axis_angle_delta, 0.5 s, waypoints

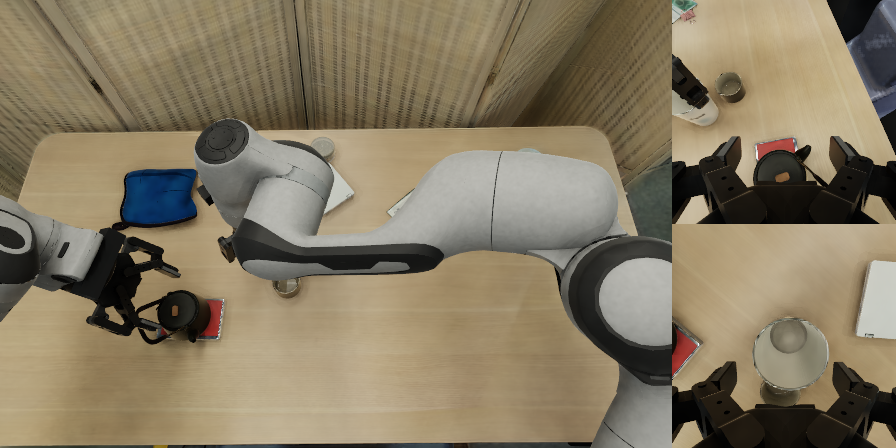R 517 103 113, 1 1 -100, 62 -78 0, 85. L 391 247 190, -14 -56 -82, -97 25 0, 78. Camera 189 -30 880, 42 -1 -91, -5 -100 -1

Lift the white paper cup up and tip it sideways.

right position: 0.9 0.1 0.4; rotation: -0.07 0.19 -0.98 3.1; gripper: 8.5
left position: -0.1 0.1 -0.1; rotation: 0.72 -0.04 -0.69 0.8; gripper: 7.8
